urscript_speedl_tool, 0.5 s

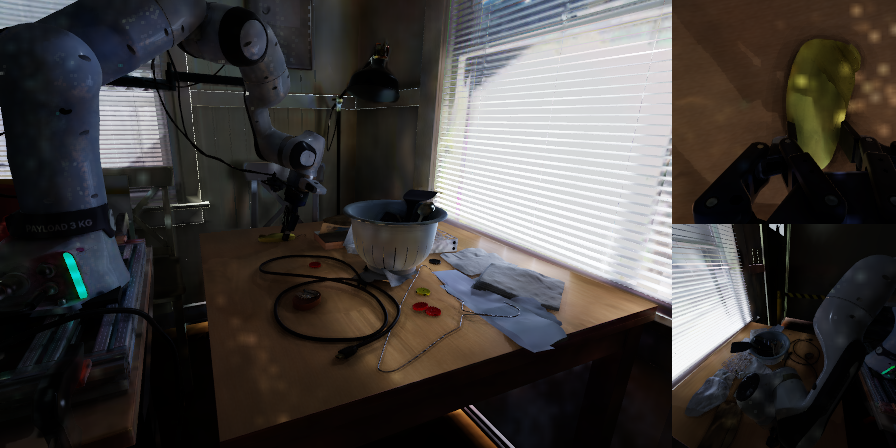R -171 360 1116, -30 95 -9, -28 0 96, 43. Camera 373, 0 28 96, 100 -1 0

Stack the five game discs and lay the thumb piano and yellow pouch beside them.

speedl(in_tool([-0.001, 0.000, 0.000, 0.00, 0.00, 0.00]), a=5)
rq_move(245)
